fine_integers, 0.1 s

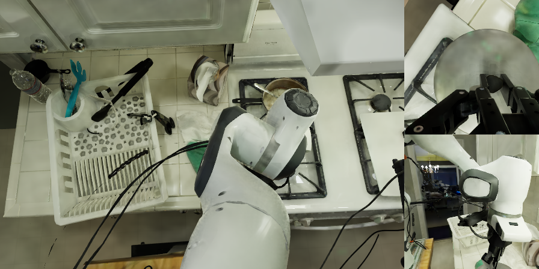R 400 -267 150, -13 10 -99, 81 58 -5, 22. Camera 254 -98 975, 28 -2 -96, -8 -100 0
40029,-26661,15037,-13684,-26439,-367,2212

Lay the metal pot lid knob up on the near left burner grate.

40863,-31584,14797,-12358,-26356,-1061,4
